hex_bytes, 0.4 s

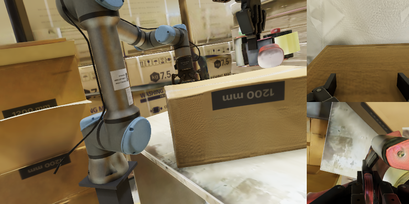R 267 11 549, 0 100 0, 72 0 69, 19. L 143 187 953, 0 98 -18, 100 0 0, 88. Camera 389, -4 20 98, 98 18 0

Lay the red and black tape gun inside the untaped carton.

6CDCF87F57FF7FD248FFF3DC6D38B97AB8045BA000
